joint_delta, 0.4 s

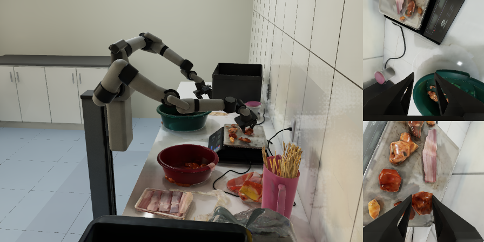R joints -51 -12 -5 -40 -59 -17 -74, 648 43 154, 17 45 -88, 87 36 35, 42. L joints -98 68 -104 -99 37 28 -29, 428 331 209, 39 -1 -92, -85 -38 -36, 44. Camera 497 -1749 847, -10 93 -34, 99 11 0

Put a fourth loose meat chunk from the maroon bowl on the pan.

R525473546489428494511498 L500500500500500500500501
